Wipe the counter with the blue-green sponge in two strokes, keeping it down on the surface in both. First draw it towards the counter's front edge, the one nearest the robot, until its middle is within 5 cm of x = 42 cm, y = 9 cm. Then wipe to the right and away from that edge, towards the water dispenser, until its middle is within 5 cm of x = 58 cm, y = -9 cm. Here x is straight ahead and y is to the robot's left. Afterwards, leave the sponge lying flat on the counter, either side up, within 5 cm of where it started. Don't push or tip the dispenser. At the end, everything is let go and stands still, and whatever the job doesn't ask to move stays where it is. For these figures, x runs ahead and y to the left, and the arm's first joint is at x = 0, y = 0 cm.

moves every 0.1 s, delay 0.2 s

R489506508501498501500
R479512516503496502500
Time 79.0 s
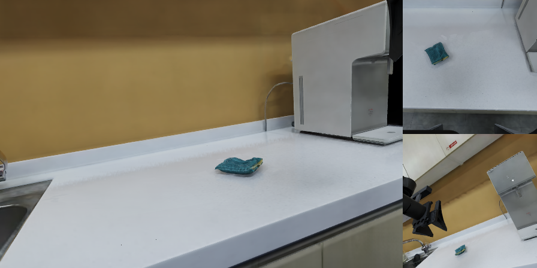C510 R579495348473569567593500538074

R470519524504494502491
R464529528502493502491
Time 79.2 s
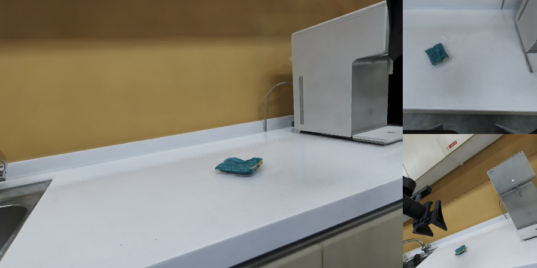C510 R578494350471566569592500538074

R462533531501493501500
R469531527500494501500
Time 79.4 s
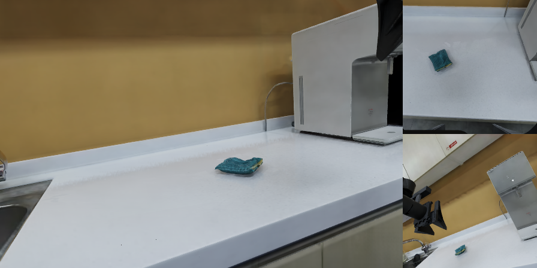C510 R573495353468563571591500542061

R468531526501494501493
R467531525501493502493
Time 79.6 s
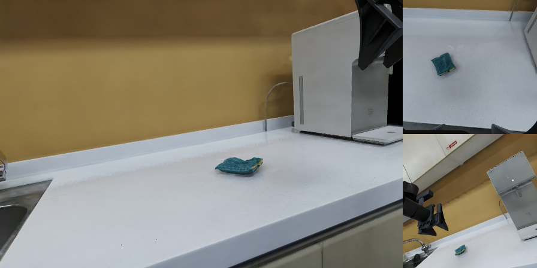C510 R568499357466562571590500544065

R462533527502492502500
R467532523500493501500
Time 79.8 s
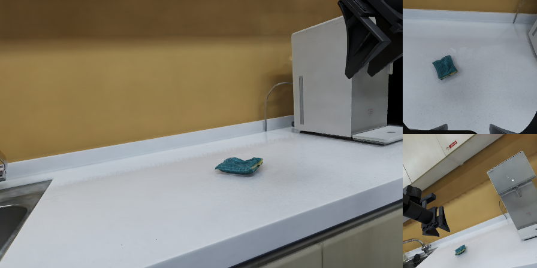C510 R565500360464559572589500545056

R467534523500492500495
R466534523501491501495
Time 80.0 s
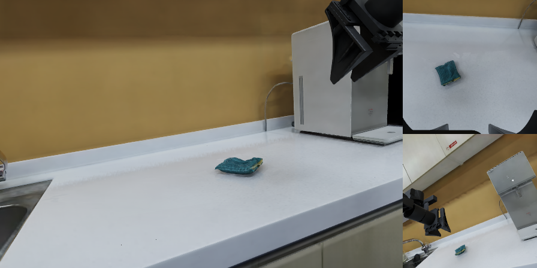C510 R560503364461557572588501548057

R462536526502491501500
R467536520500492500500
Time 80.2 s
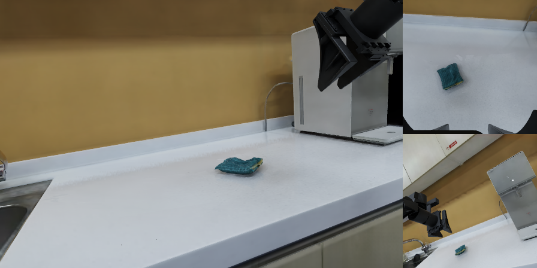C510 R556505368458555572587501550049

R466537520500491500495
R466537521500491500495
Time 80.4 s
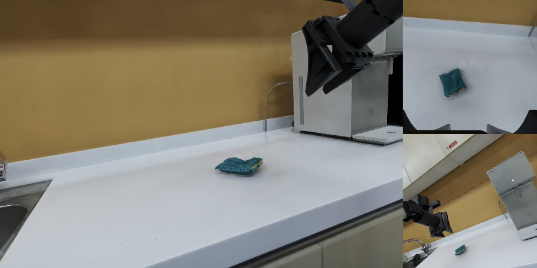C510 R551508372455553572585501553052

R463538524501490501500
R468536519500492500500
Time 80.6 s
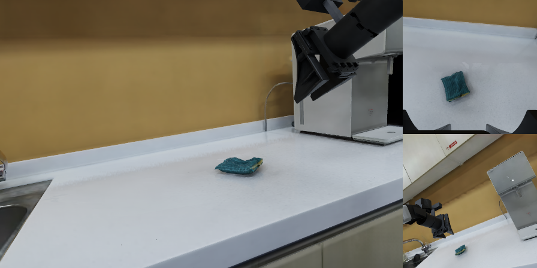C510 R547510375453551572584501555044

R467532519501491500494
R467526519503491501494
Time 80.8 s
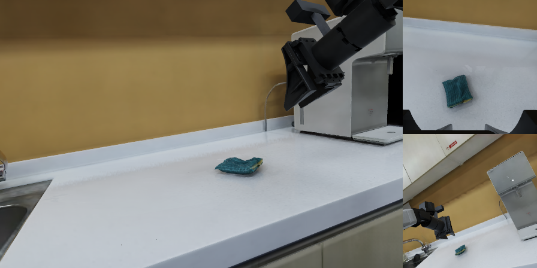C510 R543516379450551570582501557047

R467522520503491502500
R469522518503492501500
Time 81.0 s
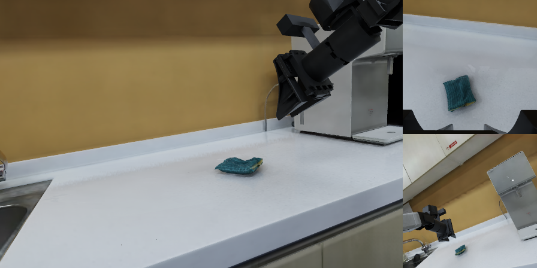C510 R539519381448550569580501560037

R474519515502493501500
R477517511502494501500
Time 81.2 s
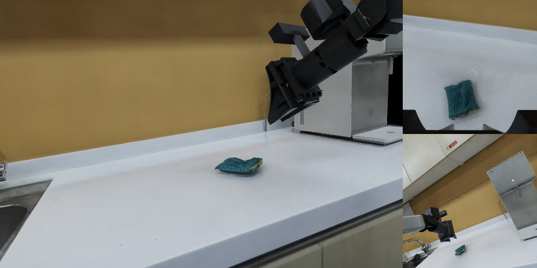C510 R536521384446549569579501561041

R480516509501494500500
R482517508501495500500
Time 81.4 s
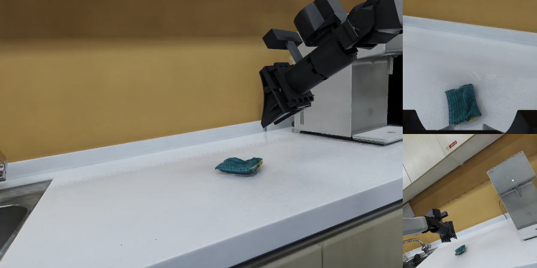C510 R533522387444547568578500563041

R483518507500495499500
R484520505499495499500
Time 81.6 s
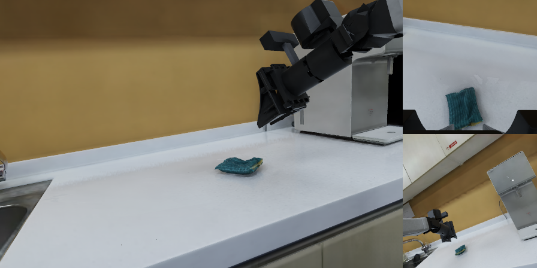C510 R532522388443545569577500564041

R485521505499495499500
R485521504499495499500
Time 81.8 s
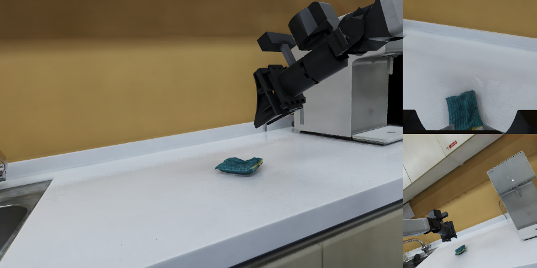C510 R530522389442544569576500565041

R487520503499496498500
R489519502498496498500
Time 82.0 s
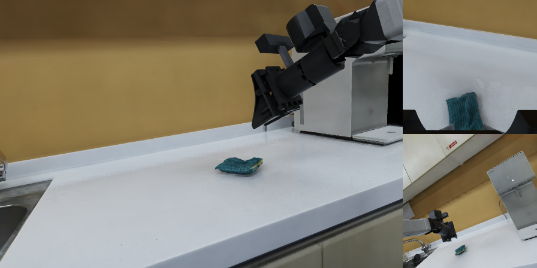C510 R529523390441543568576500565041

R490517500498496498500
R492517500498497498500
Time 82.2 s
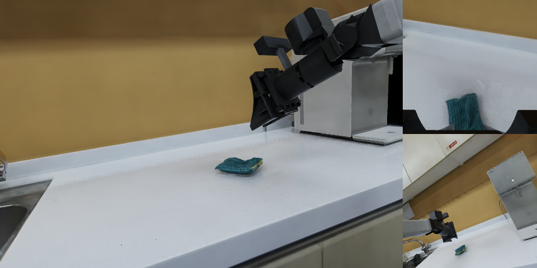C510 R528523390441543568575500566041

R493518500498497498500
R493519500498497498500
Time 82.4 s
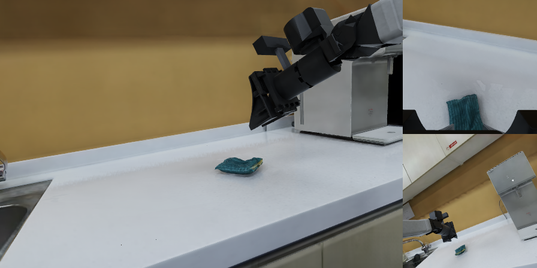C510 R528523390441543568575500566041

R494518499497497498500
R496512499498498499500
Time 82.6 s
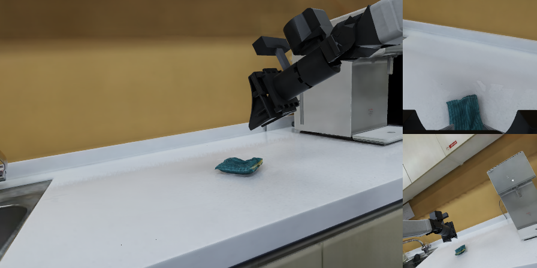C510 R527525391440543568575499566041

R498505498
hold
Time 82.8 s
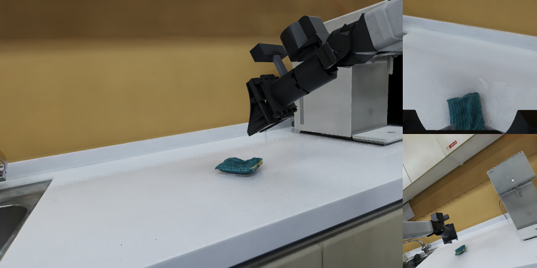C510 R527528390440545566574500568041

R500498499
hold
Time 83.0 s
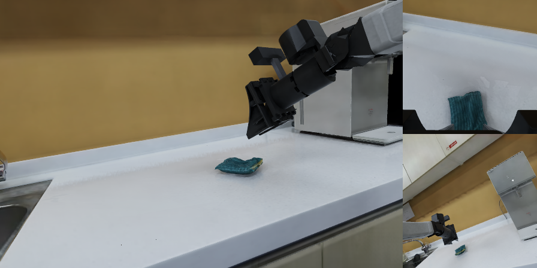C510 R526528390440545565573500568041

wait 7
R492499508504500504500
R484498517508500508500
R476507525512500511500
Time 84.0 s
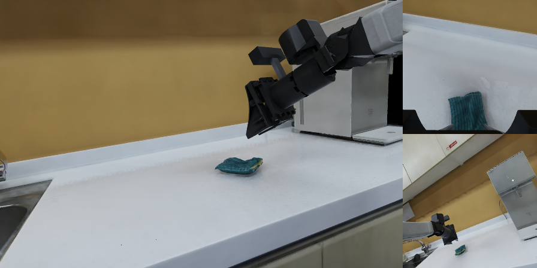C510 R526527391439544566573500568041

R471523529512500512500
R477531522506500509500
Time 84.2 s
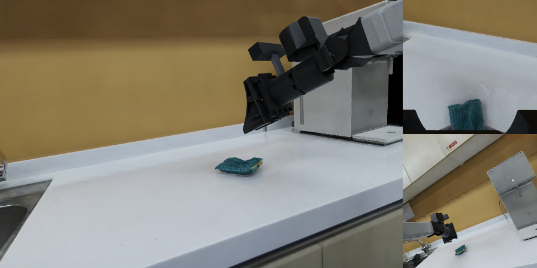C510 R523523394437535569573498568041

R482542517505501509500
R486542514507501510500
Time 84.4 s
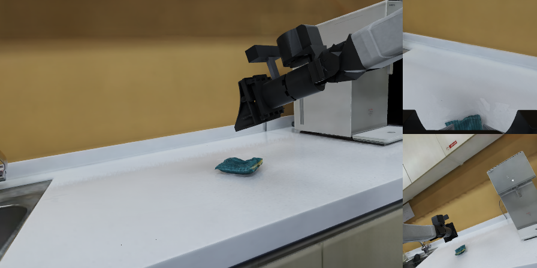C510 R518528398435528571573497568041

R488534513508501511500
R491540510505501508500
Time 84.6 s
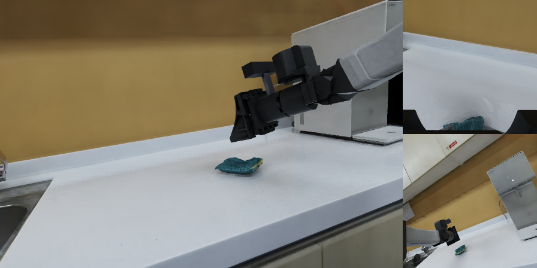C510 R517533400434523571573498568041

R494543507502501505500
R497534504501501504500
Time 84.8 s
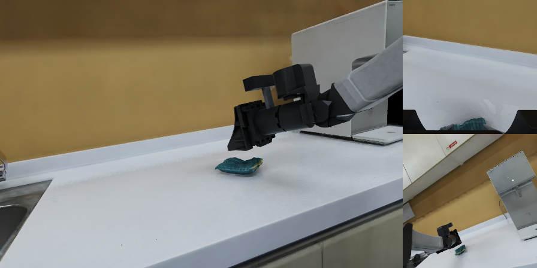C510 R515539402433518572573498568041

R498536503
R500538501
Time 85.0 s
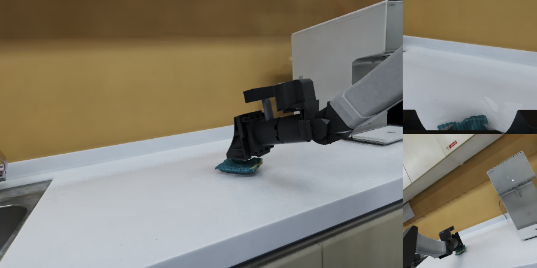C510 R514544402433516572573498568041

R500541500
R502547498495501499500
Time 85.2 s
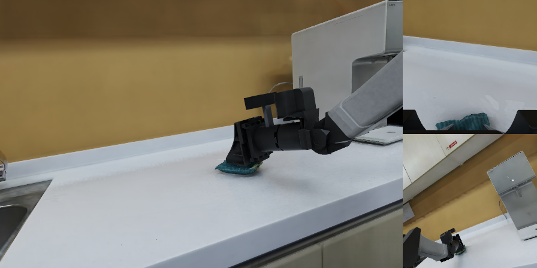C510 R514545403433513573573498568041

R509546490493501498500
R517545481492501497500
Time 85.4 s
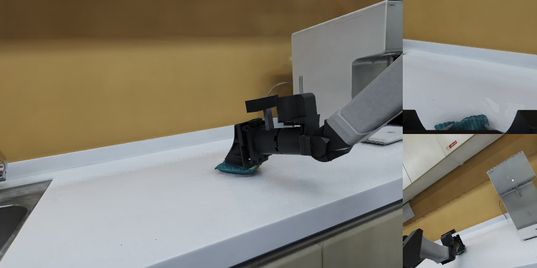C510 R513545404432508573573497568041

R527544471490501496500
R535544464487501494500
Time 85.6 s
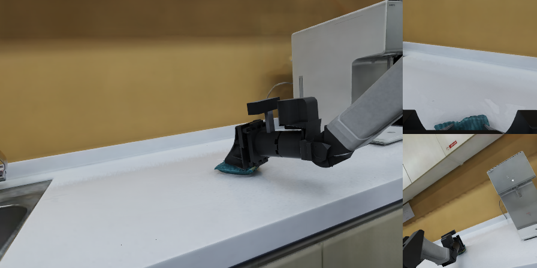C510 R514545403432503573573496568041

R538545461486500492500
R538546461485500492500
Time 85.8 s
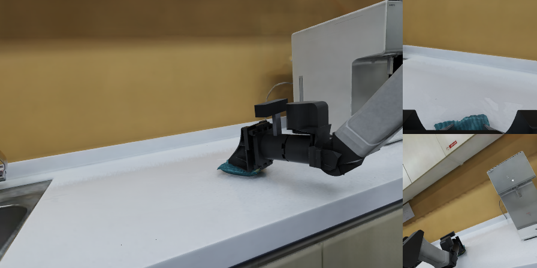C510 R517544398432501573573496568041

R541546462486500493500
R542545462486501493500
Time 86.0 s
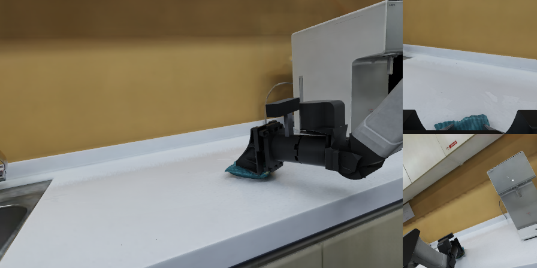C510 R521545392432502573573496568041

R543545462486501493500
R542544462485501492500
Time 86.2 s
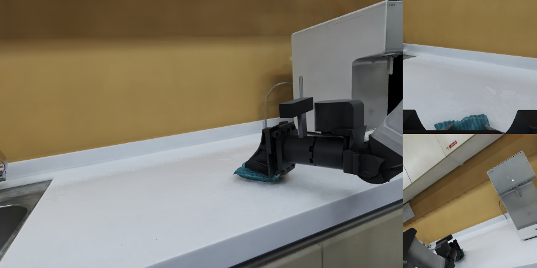C510 R525545388431501573573496569041

R542544462485501492500
R542544461485501492500
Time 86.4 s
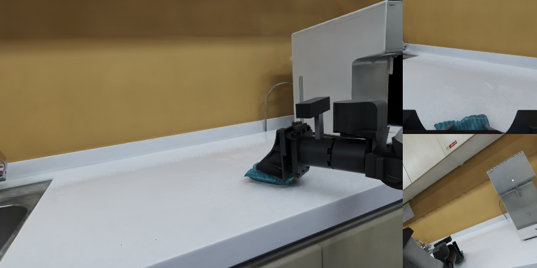C510 R531545381431501573573496569041

R542543461486501492500
R541543461486501493500
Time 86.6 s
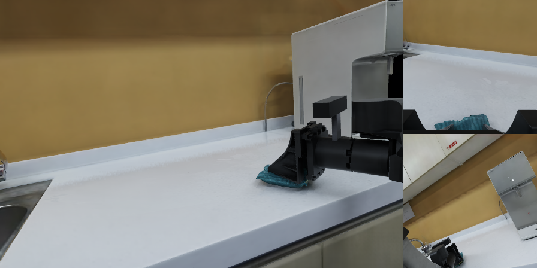C510 R537545376431501573573496569041

R538542464485501493500
R534542467485501493500
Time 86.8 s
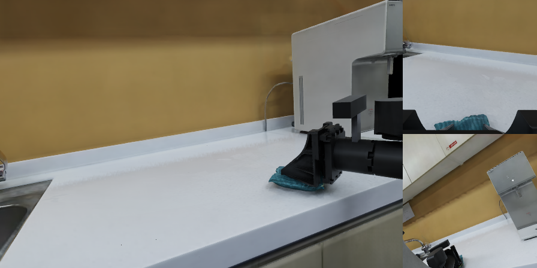C510 R542545371432501573573496568041

R529540485485501492500
R526538502485501492500
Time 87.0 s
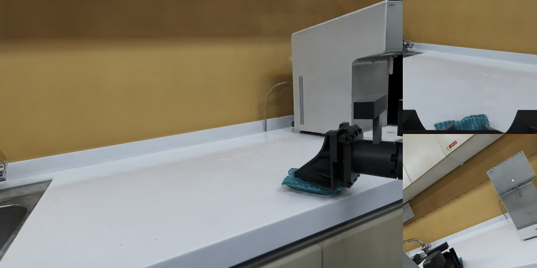C510 R546545366432501573573496568041

R528537519485501493500
R530536530486502493500
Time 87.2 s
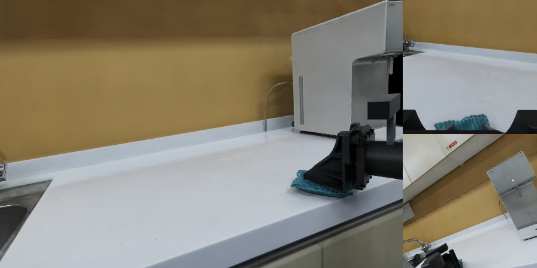C510 R548545365430501572572496570041

R531538536486502493500
R528540536485501493500
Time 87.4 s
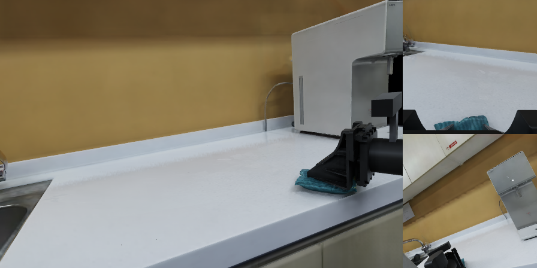C510 R552544371431501573573496569041

R526540534485500494500
R526540534485500494500
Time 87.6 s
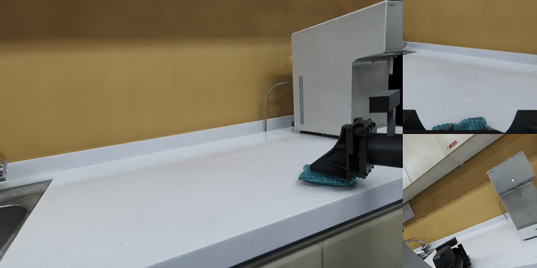C510 R556544378432502574574496568041

R527540534486500494500
R527540534486500495500
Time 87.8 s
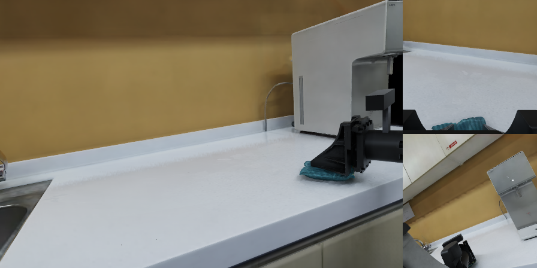C510 R559544384432502574573495568041

R528540534485500495500
R528540534485500496500
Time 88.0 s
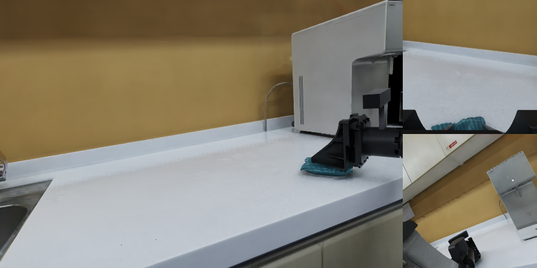C510 R562544389432502573573495568041

R528540534485500496500
R528540533485501496500
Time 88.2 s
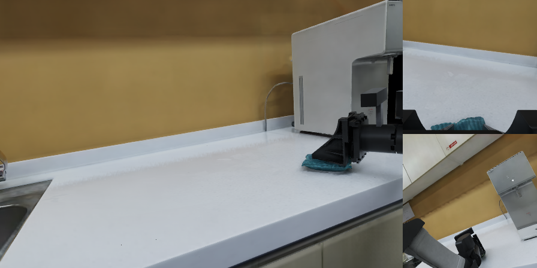C510 R566544397432503573573494568041

R528541533485501497500
R529541534485501497500
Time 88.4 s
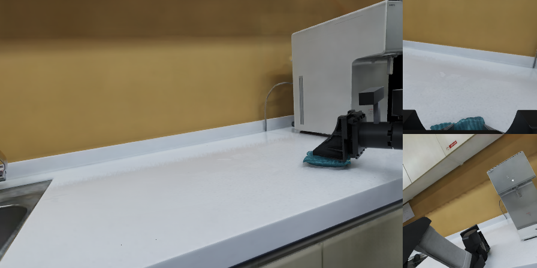C510 R570544404432503573573494568041

R529541534485501497500
R528541530485501497500
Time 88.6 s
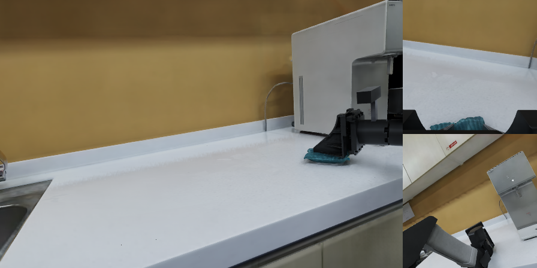C510 R573544410432504573573494569041

R525542525485501498500
R508541510485501498500
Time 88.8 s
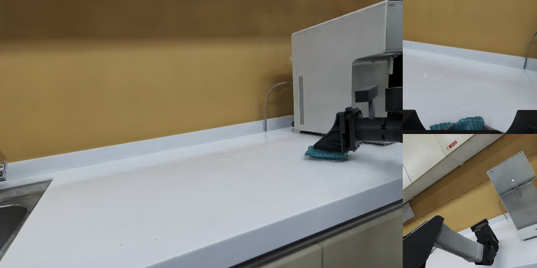C510 R576544417432504573573494568041

R493540498485501498500
R477540489486501498500
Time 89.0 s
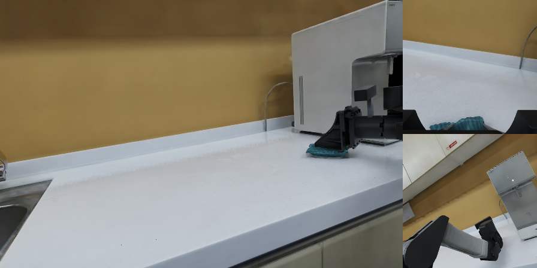C510 R578544420432505573573494569041

R465538486486502499500
R455538482486502499500
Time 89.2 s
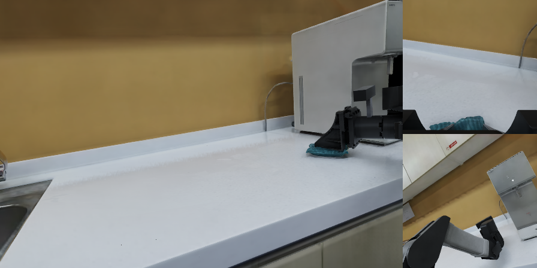C510 R577545420432505573572494569041

R463539482486501499500
R466540480485502499500
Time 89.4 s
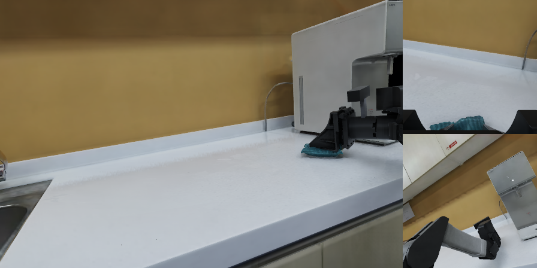C510 R570544420432504573573493568041

R468541480484503499500
R464540479484503498500
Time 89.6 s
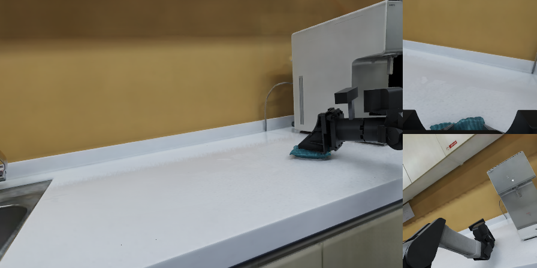C510 R563545418430504572571492570041

R468539480484502498500
R465539479484502498500
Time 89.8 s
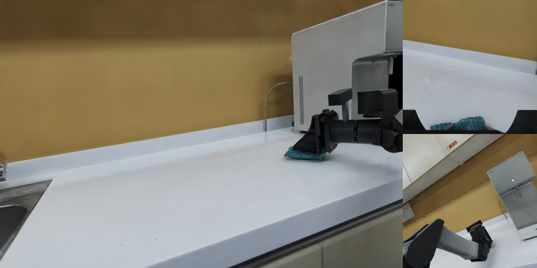C510 R559545417432503573573492568041

R466540479484503498500
R463540478484503498500
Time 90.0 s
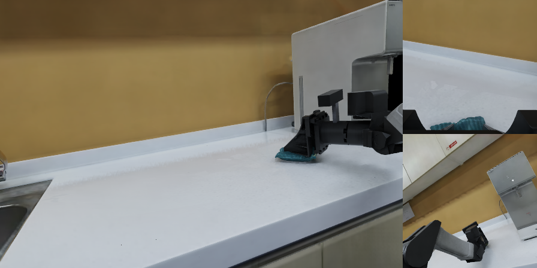C510 R552545415430503572571492570041

R472540481484503498500
R470541480484503497500
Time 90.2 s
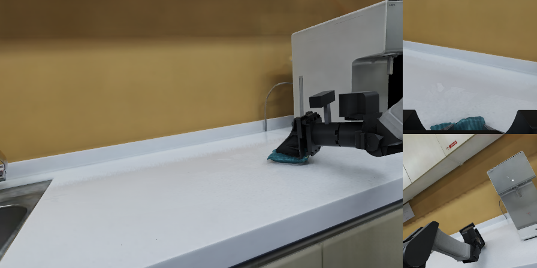C510 R546544414431503572572493569041

R469541481484503497500
R465541481485503496500
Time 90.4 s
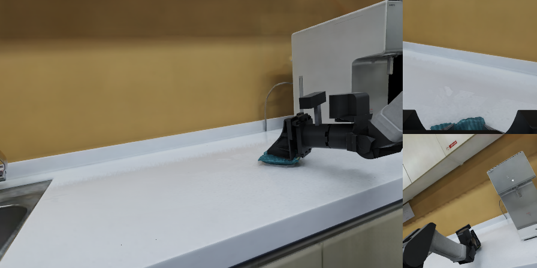C510 R540544412430503572571493570041

R472541484485503496500
R470541486485503496500
